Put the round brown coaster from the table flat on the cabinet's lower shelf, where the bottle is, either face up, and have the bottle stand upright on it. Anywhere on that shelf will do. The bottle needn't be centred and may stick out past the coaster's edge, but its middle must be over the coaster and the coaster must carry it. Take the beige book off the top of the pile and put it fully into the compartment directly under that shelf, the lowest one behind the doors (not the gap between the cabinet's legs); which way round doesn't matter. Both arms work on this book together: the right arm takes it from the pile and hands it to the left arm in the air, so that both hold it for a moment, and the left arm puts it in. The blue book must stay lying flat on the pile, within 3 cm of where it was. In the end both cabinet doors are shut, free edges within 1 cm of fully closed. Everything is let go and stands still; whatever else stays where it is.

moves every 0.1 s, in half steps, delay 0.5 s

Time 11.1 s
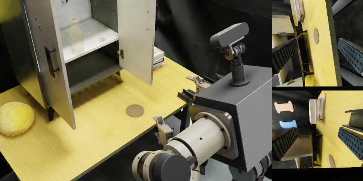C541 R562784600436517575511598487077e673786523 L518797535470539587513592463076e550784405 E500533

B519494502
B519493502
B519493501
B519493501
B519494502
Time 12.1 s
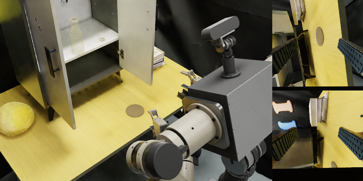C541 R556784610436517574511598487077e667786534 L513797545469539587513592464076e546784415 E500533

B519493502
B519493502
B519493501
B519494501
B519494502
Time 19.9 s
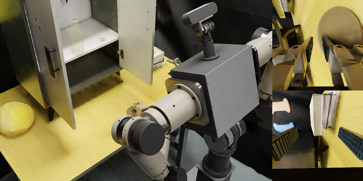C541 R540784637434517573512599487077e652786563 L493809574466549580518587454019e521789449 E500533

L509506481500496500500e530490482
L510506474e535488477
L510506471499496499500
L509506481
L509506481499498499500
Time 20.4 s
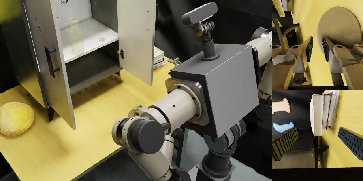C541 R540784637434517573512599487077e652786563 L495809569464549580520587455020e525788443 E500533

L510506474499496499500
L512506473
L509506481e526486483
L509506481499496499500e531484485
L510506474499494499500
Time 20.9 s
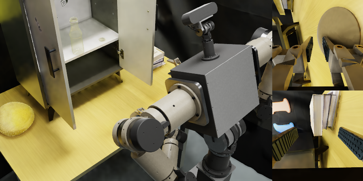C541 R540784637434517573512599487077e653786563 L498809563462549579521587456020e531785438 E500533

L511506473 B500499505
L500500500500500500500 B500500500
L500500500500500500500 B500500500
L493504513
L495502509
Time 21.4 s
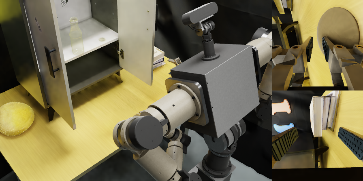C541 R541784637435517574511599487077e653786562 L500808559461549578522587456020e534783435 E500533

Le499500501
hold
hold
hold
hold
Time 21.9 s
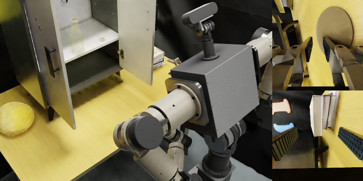C541 R540784637434517574512599487077e653786562 L500808558459549577522587457021e535783433 E500533

hold
L501500501
L500496503
L500494503
L502494504
L500496506
L500496506500498500500e517492508
L500496506e520490510
L502498504499498499500
L500498506499496499500
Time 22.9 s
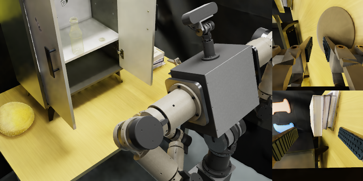C541 R540784637434517574512599487077e653786562 L500808558459549577522587457022e536782434 E500533

L500498508
L500500506
L500504503
L500506503
L499504501499498499500
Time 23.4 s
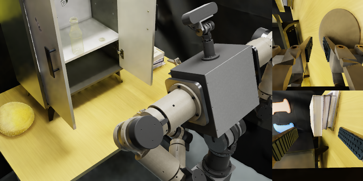C541 R540784637434517574512599487077e653786562 L500807560458549576524587457022e539781436 E500533

L500504500
L501504501e490506499
L500504500e487508499
L500504500
L501506501
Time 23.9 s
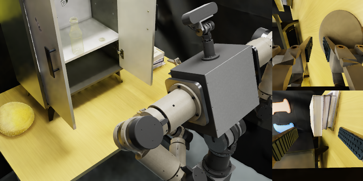C541 R540784637434517574512599487077e653786562 L500807560457550575525587456022e539781438 E500533

hold
L500504500
L500506500
L500506500
L501506499
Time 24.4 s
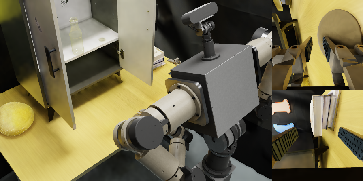C541 R540784637434517574512599487077e653786562 L500808561457550575524587456022e538782438 E500533

L501506499
L501506499
L500504497
L501502499
hold
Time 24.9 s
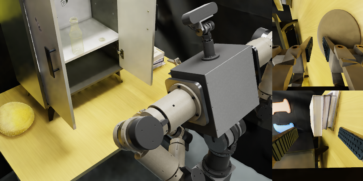C541 R540784637434517574512599487077e653786562 L500809561457550575524587457020e537782438 E500533

hold
hold
hold
L504498493
L505494488
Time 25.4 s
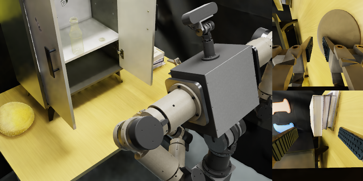C541 R540784637434517573512599487077e653786562 L500809560457550575524587457020e538782437 E500533

L506498481
L509500476
L510500474
L506502484
L505502486500498500500e518486484
L506500481e523482481
L508502480
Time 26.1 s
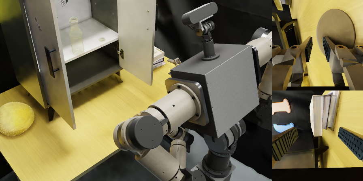C541 R540784637434517574512599487077e653786562 L501808556457550575525587456022e539781434 E500533

L506502481
L504500487
L504500490500498500500
L505500488e519484488
L507500487e521482486
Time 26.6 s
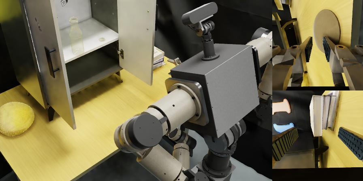C541 R540784637434517574512599487077e653786562 L503808551456550575525587457022e541778429 E500533

L504502487
L504502490
L504500493
L504500493
L502500491e517486494
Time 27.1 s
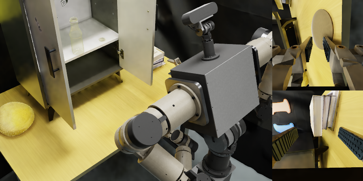C541 R540784637434517574512599487077e653786562 L504808548456550575525587457022e543776425 E500533

L503500494e518484495
L500490497
L500476500
L500484500
hold
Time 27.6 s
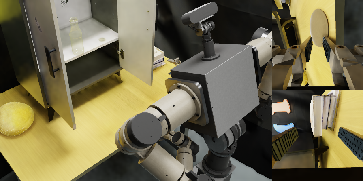C541 R540784637434517574512599487077e653786562 L505808545456550575525587457022e545775423 E500533

hold
hold
hold
L498500511
L498500511
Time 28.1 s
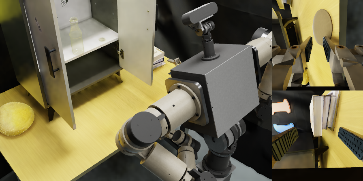C541 R540784637434517574512599487077e653786562 L505805545456550574525587457022e548772423 E500533

hold
hold
hold
hold
hold
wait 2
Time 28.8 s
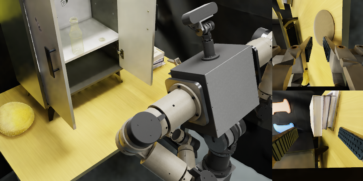C541 R540784637434517574512599487077e653786562 L505805546456550575525587457022e548773424 E500533

hold
L498502511500502500500
L492504523500506500500
L491502524500508500500
L492500523501506499500
L495500517501504499500
L494502516500506500500
L492502517500506500500
L494500516500504500500
L495502514500504500500e476518511
L496502513500504500500e474518511
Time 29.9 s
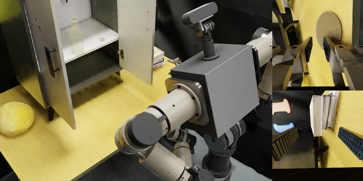C541 R540784637434517574512599487077e653786562 L503805552460550577523587456022e545775428 E500533

L496500513500504500500
L498500511
L496500510500504500500
L497502506
L499502504
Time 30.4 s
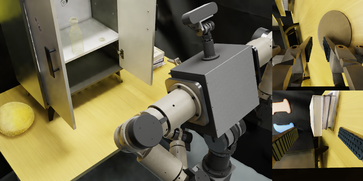C541 R540784637434517574512599487077e653786562 L501806556464550579521587455022e541779432 E500533

L500504506
L497504506500502500500e483510504
L499504504e480512501
L500504503
L499506501
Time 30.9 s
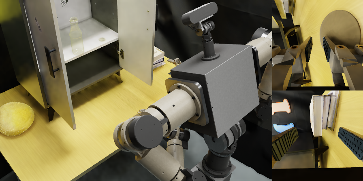C541 R540784637434517574512599487077e653786562 L501806559466550580520587454022e538781434 E500533

L499506501
hold
L500502500
L500504500
L501506499
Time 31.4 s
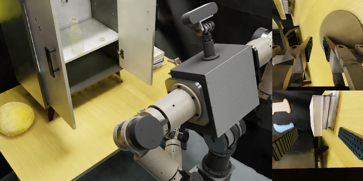C541 R540784637434517574512599487077e653786562 L500807560467550580519587454022e536782434 E500533

L501506499
L500506500
L500506500
L500508500
L500508500
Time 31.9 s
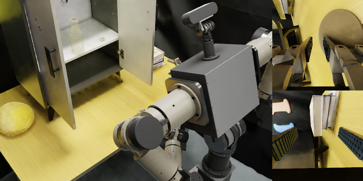C541 R540784637434517574512599487077e653786562 L500808560467550580519587454022e536783434 E500533

L501508499
L501508499
L501506499
L501504499
L500504497
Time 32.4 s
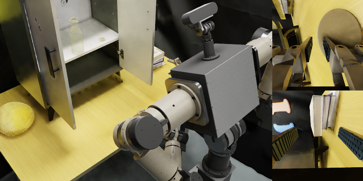C541 R540784637434517574512599487077e653786562 L500809560467549580519587454021e535783434 E500533

L500504497
L501504499
L501506499
L501504499
L501504499
L501506499
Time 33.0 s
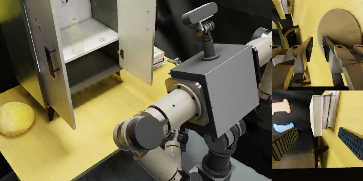C541 R540784637434517573512599487077e653786562 L500809560467549580519587454020e535783434 E500533

L500504500
L501504499
L501504499
L501504499
L503504494
L504504490
L508504483
L510504477
L510506477
L510506477
L507504487
L507504487
L508504483
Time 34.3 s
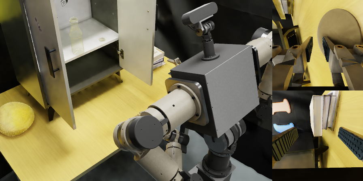C541 R540784637434517574512599487077e653786562 L501809558467549580519587454020e536782431 E500533

L508506486
L507506487e518486484
L508504486e521484484
L506506484
L504504490
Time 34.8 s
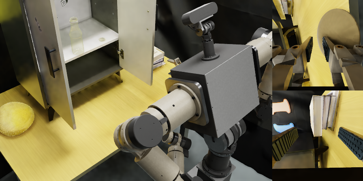C541 R540784637434517574512599487077e653786562 L503809553467549580519587454020e537780426 E500533

L504504490
L505504488
L507504490
L505504491e515486489
L504504490e517484491
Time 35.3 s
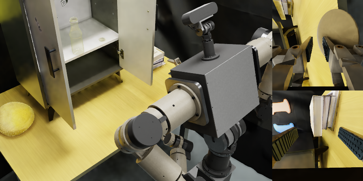C541 R540784637434517574512599487077e653786562 L505809550467549580519587454020e540778423 E500533

L501506493
L501494499
L501480499
L501480499
L501492499
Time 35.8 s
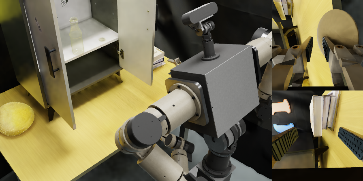C541 R540784637435517574512599487077e653786562 L506809547467549580519587454020e542776421 E500533

hold
hold
hold
L507502490506500503505
L512500481512498505505
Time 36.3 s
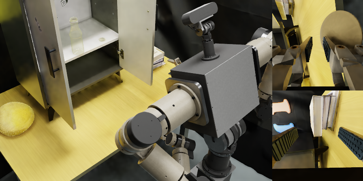C541 R540784637435517574512599487077e653786562 L506805547467550580519587454022e543775420 E500533

L516504477512496505500
L515504478512496505500e501482466
L515504478512496505505e489492468
L515504475510496507505
L516502477513498507500
L513500482512498505500
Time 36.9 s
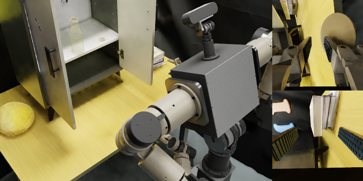C541 R540784637435517574512599487077e653786562 L508805544464543583517591461026e542773414 E500533

L513500482510498507506e480504487
L515500478513498507506e481502488
L516502477512496505500
L515500481512496505500
L512502484512498505500
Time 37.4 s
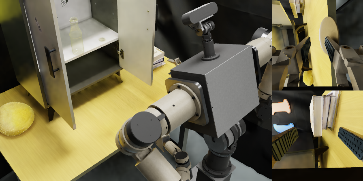C541 R540784637435517574512599487077e653786562 L511805538459531586514595472030e535774407 E500533

L512506484513498507500
L508514488513496507500
L505520494510494507500e497514524
L501520499510494507500e499516531
L500520500509496505500
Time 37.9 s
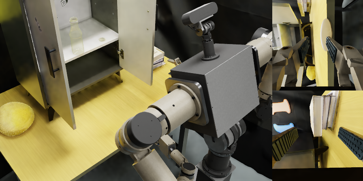C541 R540784637435517574512599487077e653786562 L515805532454517587508598485035e529777406 E500533

L500516503506496503500
L499514504506496503500
L497514503506498503500e486518530
L496510507504498501500e481516526
L493504513
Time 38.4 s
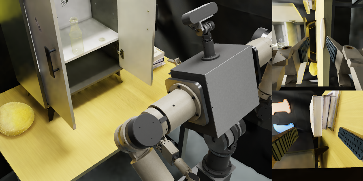C541 R540784637435517574512599487077e653786562 L517809530450506586503600495035e526780411 E500533

L496502507
L497500506
L495500509
L493502507
L495502506
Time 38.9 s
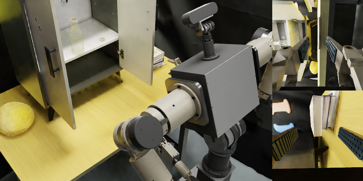C541 R540784637435517574512599487077e653786562 L516812532447500585501600500035e524784418 E500533

L496500507
L496500507
L497500506
L496500504
L496502504
